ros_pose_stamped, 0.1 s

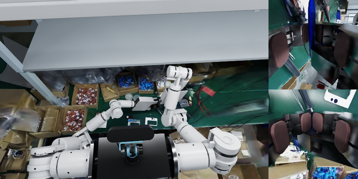R 420 -260 101, -2 18 -98, -11 98 18, 15. L 459 -280 87, 13 -90 -42, 2 -42 91, 17. Camera -101 -11 1277, 52 -2 -86, -6 -100 -2
right_pose: {position: {x: 0.4198, y: -0.2605, z: 0.1013}, orientation: {x: 0.057, y: -0.994, z: -0.092, w: 0.006}}
right_gripper: {position: 0.0151}
left_pose: {position: {x: 0.4587, y: -0.2805, z: 0.0872}, orientation: {x: 0.840, y: 0.044, z: 0.048, w: 0.539}}
left_gripper: {position: 0.0169}

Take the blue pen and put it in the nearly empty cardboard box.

right_pose: {position: {x: 0.4208, y: -0.2602, z: 0.1005}, orientation: {x: 0.059, y: -0.994, z: -0.091, w: 0.006}}
left_pose: {position: {x: 0.4583, y: -0.2788, z: 0.0883}, orientation: {x: 0.839, y: 0.048, z: 0.045, w: 0.540}}
